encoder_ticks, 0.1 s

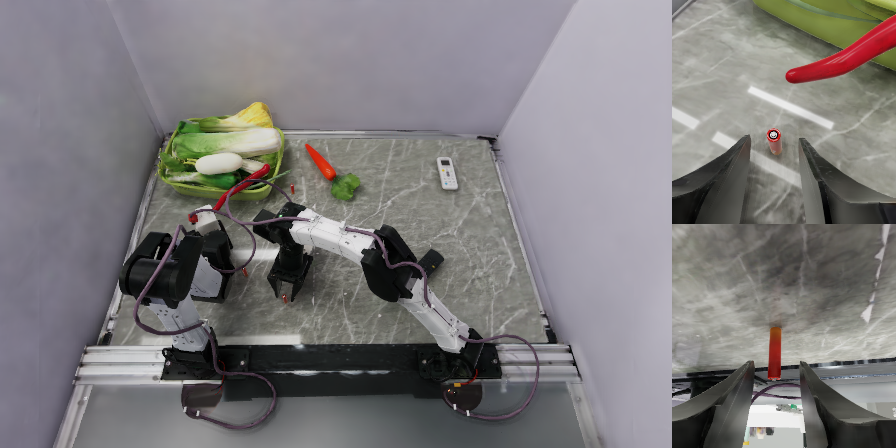R joints 59 141 124 -77 -14 74, 171 122 40, -24 7 -97, -27 -96 -1, 39. L joints -7 101 14 68 -34 -9, 346 352 36, 85 46 -25, 47 -88 -1, 40. Camera -181 20 953, 52 -3 -85, -1 -100 2
2716,3654,3455,1172,1890,2890,39,1968,3192,2212,2824,1664,1950,40

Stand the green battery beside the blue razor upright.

2713,3655,3521,1104,1890,2886,40,1954,3058,2212,2690,1650,1944,40
